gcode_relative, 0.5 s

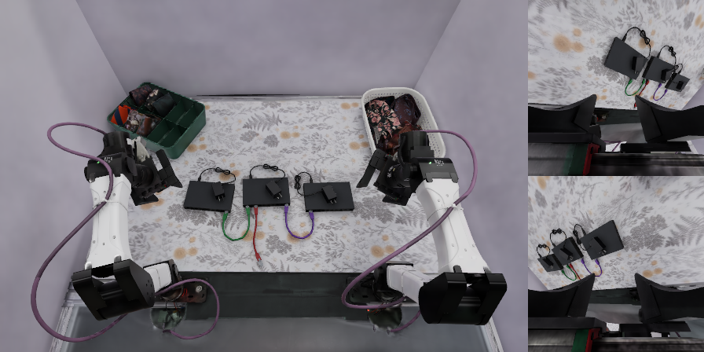R 234 -271 177, 45 12 -88, -36 -88 -31, 80. L 233 311 186, 44 -15 -88, 35 -88 33, 80. Camera -188 19 950, 52 2 -85, 0 -100 -2

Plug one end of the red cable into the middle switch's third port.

T1 G91 G1 X0.8 Y-15.7 Z3.9 A0.8 B0.9 C-0.7 S79.7
T2 G91 G1 X-0.4 Y-0.5 Z-0.3 A0.0 B0.0 C0.0 S80.4
